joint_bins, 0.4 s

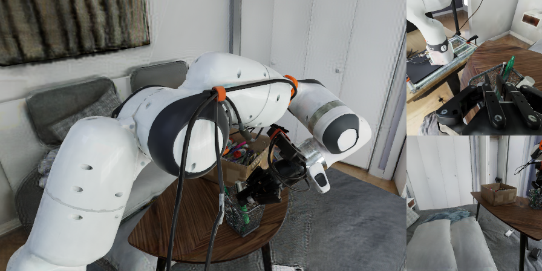R joints -16 28 -10 -86 23 57 21, 438 -91 115, -62 61 -50, 72 70 -4, 19. Camera -56 -337 581, 72 53 -46, 58 -81 -3

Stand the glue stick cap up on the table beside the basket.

125 138 128 154 131 114 136 57
